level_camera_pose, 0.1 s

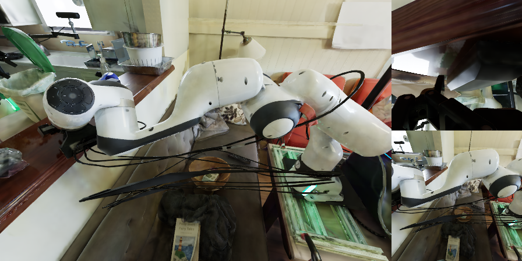R -442 327 442, -63 58 52, -63 -1 -77, 88. Camera 980, 1 62 79, 100 -1 0
R389582360437558552437499423088

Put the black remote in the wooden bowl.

R390582361437559551437500423088
